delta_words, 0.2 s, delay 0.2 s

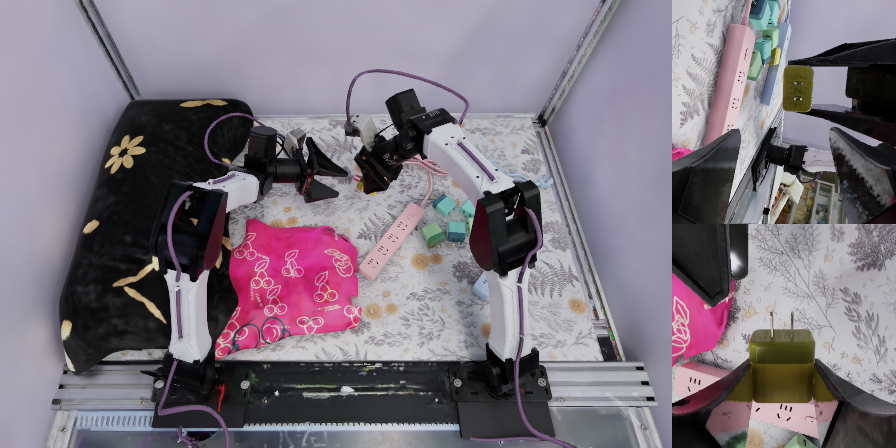R 69 826 604, -62 77 15, 40 14 91, 41. L -7 825 604, 93 29 22, 27 -96 11, 70. Camera 964, -1 86 51, 100 1 0

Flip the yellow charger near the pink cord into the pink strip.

R left 3 down 1 near 3 tipnear 1 ccw 2 tipleft 2 close 14 L right 4 up 10 tipaway 1 cw 2 tipright 1 open 1
